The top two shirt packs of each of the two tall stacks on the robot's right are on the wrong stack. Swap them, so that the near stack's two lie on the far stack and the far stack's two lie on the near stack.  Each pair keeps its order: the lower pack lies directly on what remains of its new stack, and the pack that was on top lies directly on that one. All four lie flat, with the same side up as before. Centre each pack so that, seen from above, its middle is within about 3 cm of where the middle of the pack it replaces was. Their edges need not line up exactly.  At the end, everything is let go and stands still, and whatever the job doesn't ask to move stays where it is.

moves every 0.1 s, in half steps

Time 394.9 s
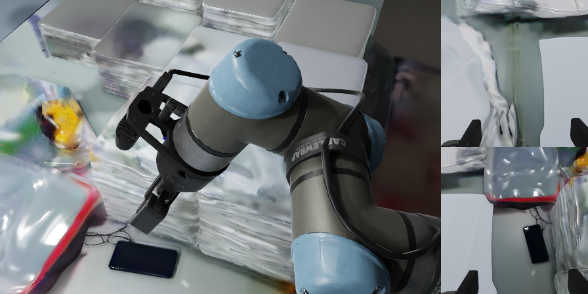C549 R473634343455588517536500593087 L419636200458589518537499593088

R502502510499500498460 L502502510502500499500
R502504521499500498460 L504506522505502496500
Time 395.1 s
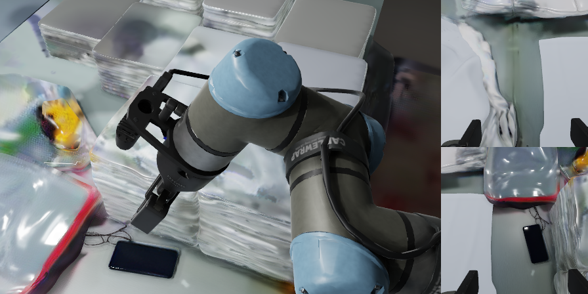C549 R473634344455588517536500593079 L419636200458589519537498593088

R505510550498500494460 L508512553512504491500
R505512571497500493460 L513518575516506487500
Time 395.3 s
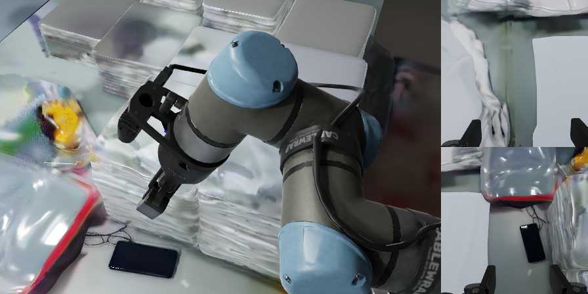C549 R474635348457589517536500593051 L420637205461589523538493592088

R507518594496500489460 L518524609524506484500
R509518598496500489460 L520530626529508480500
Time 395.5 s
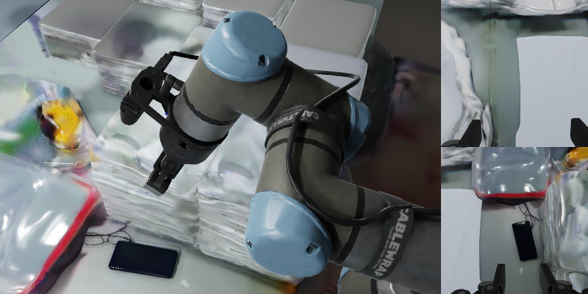C549 R474637357460590515536500593030 L421639215466589530540485591088

R508520602495500487462 L523536644532508477500
R508518602495500487477 L523536644533510476500
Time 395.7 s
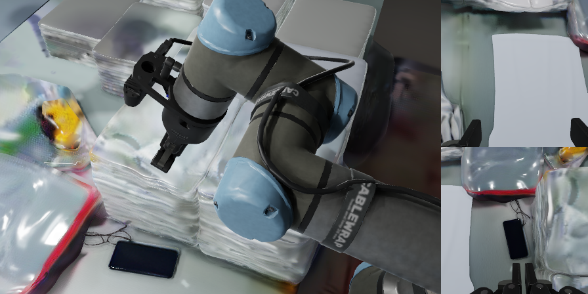C549 R475639366464592514536500593004 L423642228473588540541473587088

R508520602495500487492 L524534647532510477500
R511520603496500489500 L524534646534510478500
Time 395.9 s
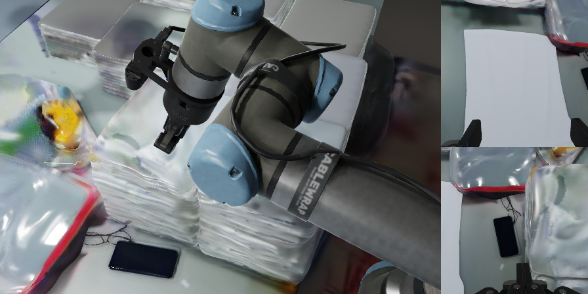C549 R476641375468594513536500593000 L426645241481585549541461583088

R511522603496500489500 L524534646532510477500
R511522603495500487500 L524534646533508476500
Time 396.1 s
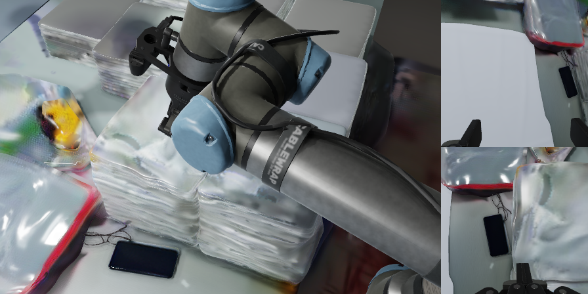C549 R477642382470595512536500593000 L427648251487582556540453578088

R510520601495500487500 L524534646532510477500
R508520602495500487500 L524534646532508477500
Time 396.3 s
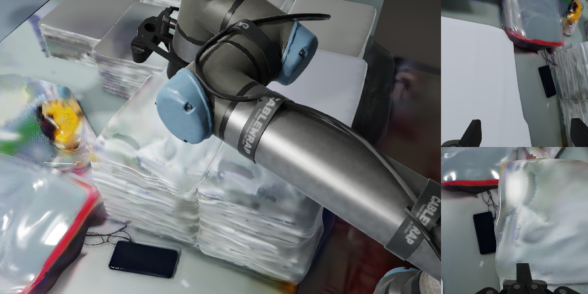C549 R478645394475596510536500593000 L430651267496575566538440570088

R508520602496500489500 L523534644532510478500
R509522604495500487500 L524532646532510477500
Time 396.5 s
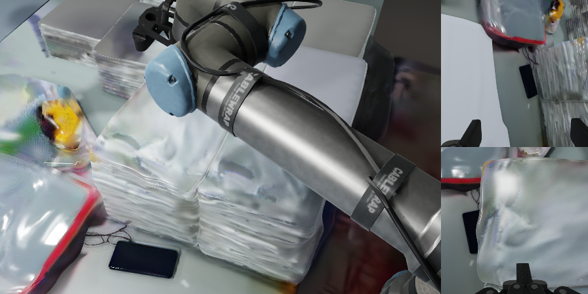C549 R479646403479597508536500593000 L432654280503568574536430562088

R511522603495500487500 L526534645533510476500
R511520603495500487500 L526534645532510477500
